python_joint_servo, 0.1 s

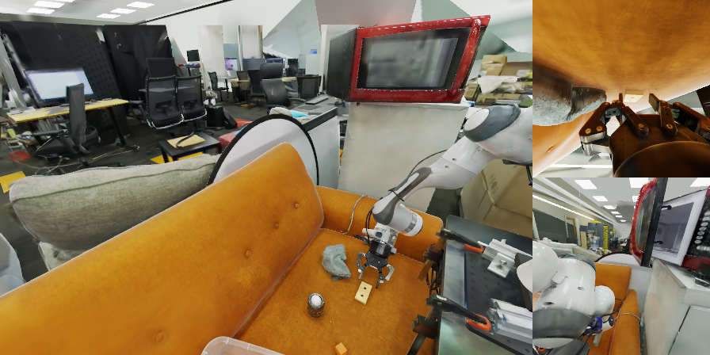R joints -70 94 26 -98 -7 145 -144, 353 -67 79, -1 76 -65, -100 0 1, 60. Camera 318 593 884, 55 -67 -49, -79 -61 -4
arm.servo_j([-1.216, 1.643, 0.447, -1.709, -0.121, 2.539, -2.519])
arm.gripper.move(0.060)

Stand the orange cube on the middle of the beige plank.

arm.servo_j([-1.215, 1.587, 0.458, -1.795, -0.113, 2.577, -2.493])
